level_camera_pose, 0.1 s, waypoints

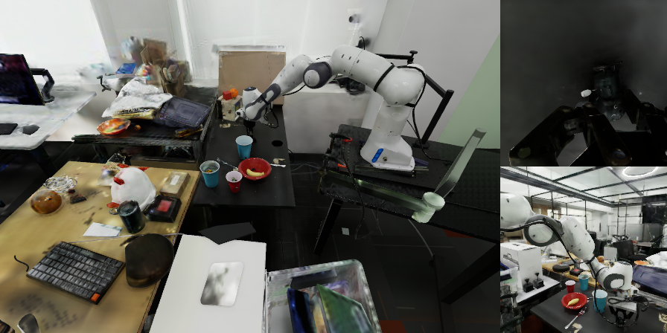R -2 912 1336, 0 100 0, 13 0 -99, 32. Camera 926, 0 64 76, 100 0 0
R500728584500600500513500401032

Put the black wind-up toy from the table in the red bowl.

R499727585500600500512500401000
